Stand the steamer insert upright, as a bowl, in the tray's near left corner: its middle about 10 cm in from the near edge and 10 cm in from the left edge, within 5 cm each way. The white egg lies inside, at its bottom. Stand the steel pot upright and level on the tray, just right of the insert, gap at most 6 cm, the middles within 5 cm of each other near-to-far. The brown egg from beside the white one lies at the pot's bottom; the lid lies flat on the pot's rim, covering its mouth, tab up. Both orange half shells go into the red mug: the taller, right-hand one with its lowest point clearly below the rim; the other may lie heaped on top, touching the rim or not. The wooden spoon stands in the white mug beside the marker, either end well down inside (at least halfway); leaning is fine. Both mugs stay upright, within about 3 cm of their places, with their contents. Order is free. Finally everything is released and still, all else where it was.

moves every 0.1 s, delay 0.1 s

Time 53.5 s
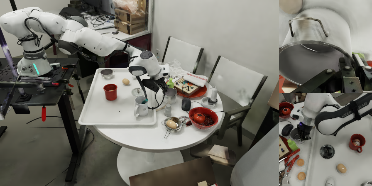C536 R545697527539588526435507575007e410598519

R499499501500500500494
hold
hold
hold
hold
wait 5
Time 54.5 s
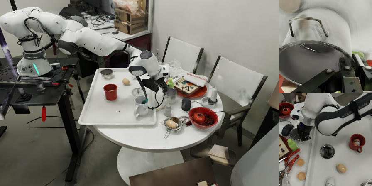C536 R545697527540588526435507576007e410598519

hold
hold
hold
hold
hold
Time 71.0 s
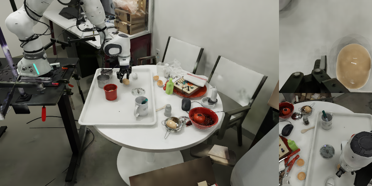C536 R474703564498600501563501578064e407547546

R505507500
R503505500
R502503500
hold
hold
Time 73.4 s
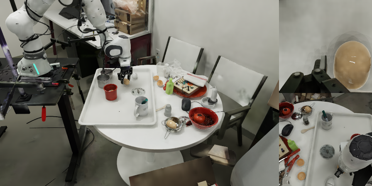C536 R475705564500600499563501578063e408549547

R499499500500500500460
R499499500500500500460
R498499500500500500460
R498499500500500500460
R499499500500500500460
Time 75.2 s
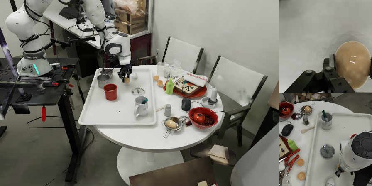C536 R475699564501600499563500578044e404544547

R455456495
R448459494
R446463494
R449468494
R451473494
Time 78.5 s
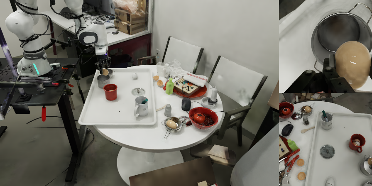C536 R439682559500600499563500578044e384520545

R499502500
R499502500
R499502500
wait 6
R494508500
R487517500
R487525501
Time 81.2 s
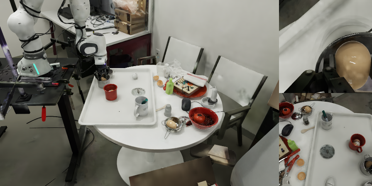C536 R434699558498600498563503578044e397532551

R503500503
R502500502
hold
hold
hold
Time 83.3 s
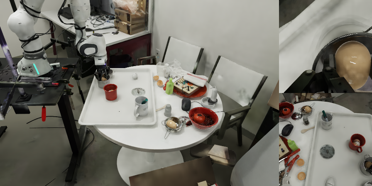C536 R435700559500600499563501578051e397533551

hold
hold
hold
hold
R499499502
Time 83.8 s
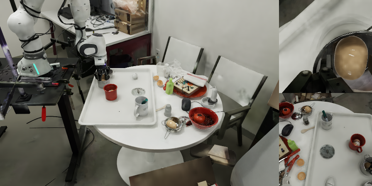C536 R435700559500600500563500577051e397533550

R499499502
hold
hold
hold
R500487499
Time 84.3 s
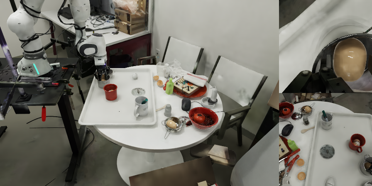C536 R435700559500600500563500577051e397532550

R500476499
R500465499
R498459497
R501454494498500502500
R505453492498502502500
R517460488498504502500
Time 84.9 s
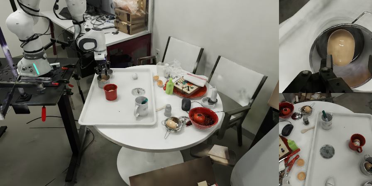C536 R437689560501600501564498577051e390525546

R527469485498506502500
R534478484499507503500
R541487485499508503500
R545493486500509503500
R548498487500509503500
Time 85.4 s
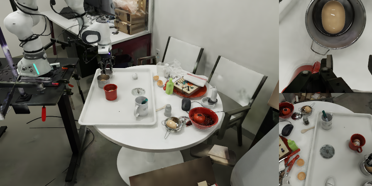C536 R448677554502600500570499572051e383520542

R535503493500507503500
R537508494501507503500
R539511494501508504500
R546511491501510504500
R537511494501508504500
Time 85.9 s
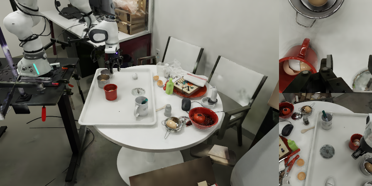C536 R463675549502600499577499564051e387523540

R539513493501509503500
R541514492501510503500e527527504
R547515490501512503500e530530504
R538514493500509503500
R540516494500509503500
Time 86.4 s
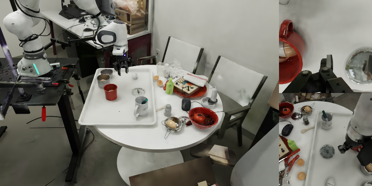C536 R475676544502600500582498557051e392528538

R542519494500509504500
R547520492499510504500
R538518495499509503500
R536521497499508503500
R531523499500507503500
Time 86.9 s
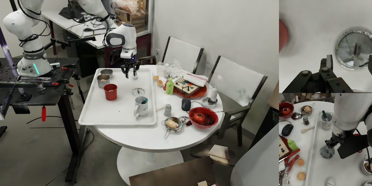C536 R488678540502600500587498550051e399536537

R530523499500507503500
R528522499499507503500
R523519500499506503500
R517519502499505503500
R512519504499504503500
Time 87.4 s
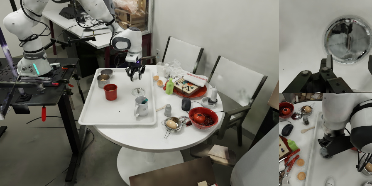C536 R496684537502600501590498545051e404544537

R509519505499503503500
R507518505499503503500
R507517505499503503500
R507517505499504502500
R507515505499503502500
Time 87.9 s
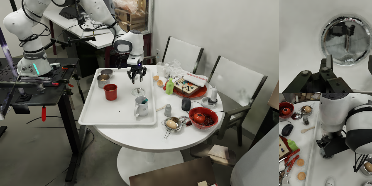C536 R497688537501600501590499544051e406547537

R506512505499503502500
R506510505499503502500
R506508505499503502500
R505507505499503502500
R505507505499502502500
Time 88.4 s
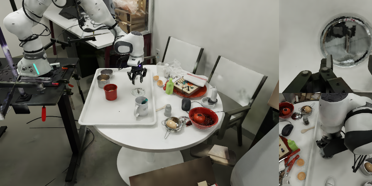C536 R498689537501600501591499543051e407549537

R504507505
R503505503
R501503501
hold
R499499497
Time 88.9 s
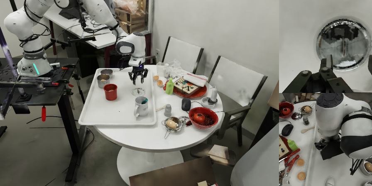C536 R499691539499600500591501542051e408551539

R499499498
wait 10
R499499501
R499499501
R499499501
R499499501
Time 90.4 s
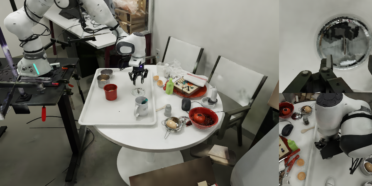C536 R499691538499600500591501541051e408551539

hold
hold
hold
R498502500500500500478
R498505500500500500478
R499508500500500500481
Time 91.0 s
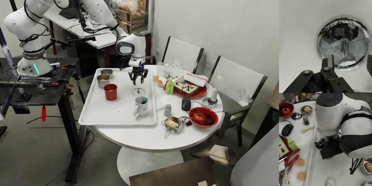C536 R499691538499600500591501541043e408551539

R500510500500500500491
R501512499
R502514499
R503514499
R505515499
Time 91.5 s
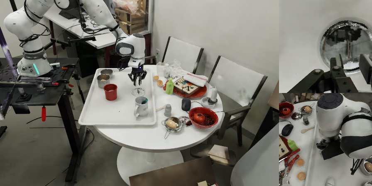C536 R497694538497600500591502541029e409552539

R507515500
R508516500
R510516499500500497500
R512517499500500496500
R513517499499500496500
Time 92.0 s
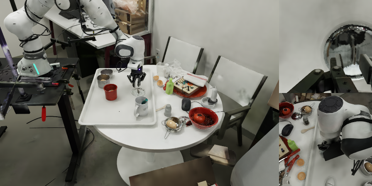C536 R496696539496600500591503541029e409554539

R513515499499500497500
R513515499499500497500
R513516498499500497500
R513517498499500497500
R513517498499500497500
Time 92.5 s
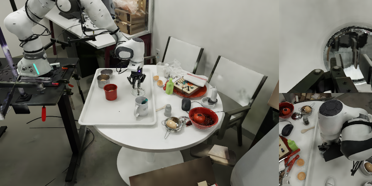C536 R495700539496600501591503541029e410556539

R513518498499500496500
R513517498499500496500
R513516498499500496500
R513514498499500497500
R513513497499500497500
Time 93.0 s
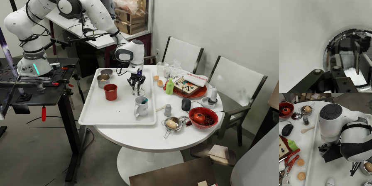C536 R495703539497600501591503541029e411558539

R513513497499500497500
R513513497499500497500
R513513497499499497500
R513513497499499497500
R512512497499499497500
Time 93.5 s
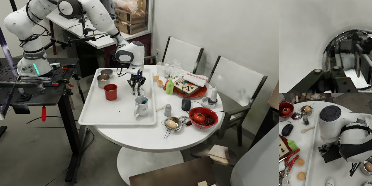C536 R496705539496600501591503541029e412560539

R512510497499499497500
R512509497499499497500
R512508497499499496500
R512507497499499496500
R511507497499499497500
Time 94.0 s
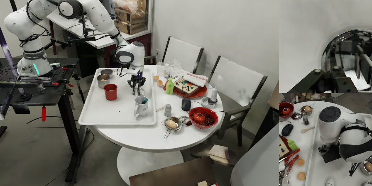C536 R496706539497600501591502541029e412561539

R509507497
R507506497
R504506498
R500500500500500500500
R500500500
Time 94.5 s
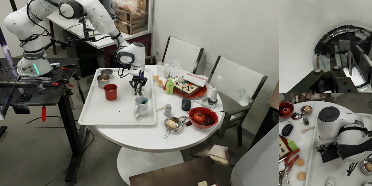C536 R499706539499600501591500541029e412563539

hold
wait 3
R499500500500500500472
R499500500500500500472
R498500500500500500475
R498501501500500500485
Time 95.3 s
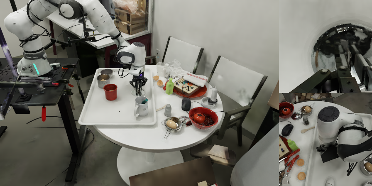C536 R499706539499600501591500541006e412563538

R498500501500500500495
R498500501
R498500501
R498500501
R498500501
R498500501
R498500501
R498500501
R498500501
R498500501
R498500501
R498500501
R498500501
R498500501
R498500501
R498500501
R498491501
R498482501
R493470502500498500498
R487458504500497501498
R473447508500494501498
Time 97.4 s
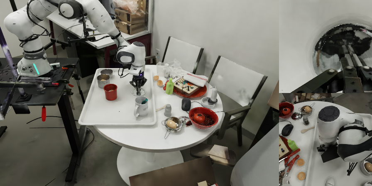C536 R499705539499600501591500542003e412561539

R458440512500492501498
R449443514500492501498
R445448514500491500498
R445454513500492500498
R444459512500491500498
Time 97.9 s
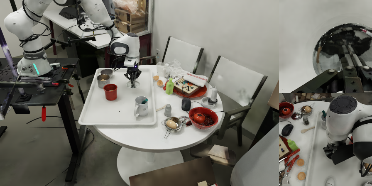C536 R486691544499600501586500551003e404544539

R445461511500491500498
R446463511500491500498
R446465511499492500498
R446467511499492499498
R447469511500492499498
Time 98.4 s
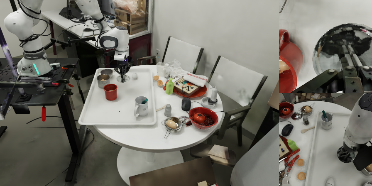C536 R471684548498600501581501559003e396532541

R446472512500492499498
R449475511500492499498
R454478510499493499498
R461480507499494499498e470475508
R469485506499496499498
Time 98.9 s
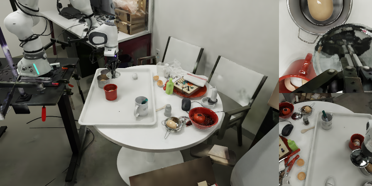C536 R454680553498600501575501566003e388524542

R476489505499497499498
R481493503
R485494500
R487494499499499499498
R489493499
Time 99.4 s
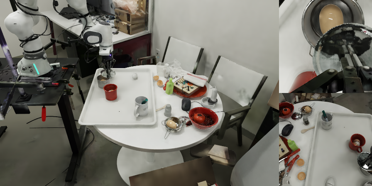C536 R446680556498600501573501569003e385521543

R490493499499498499498
R490493499
R492493499
R494492498
R497491497
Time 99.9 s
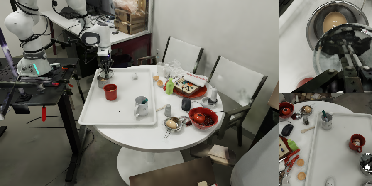C536 R443682557498600502572500570003e385521544

R498490496
R499490496
R499490496
R499490497
R499492498
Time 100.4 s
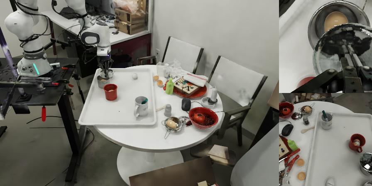C536 R443681556498600501571500570003e384520544

R498495499
R498498499
hold
hold
R500502500
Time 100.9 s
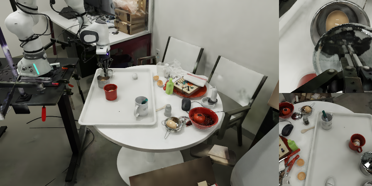C536 R442679556499600501571500570003e382519545

R501502500
R501502500
R501502500
R501502500
R501502500
R501502500
R501502500
R501502501
R502502501
R502501501
R502501501
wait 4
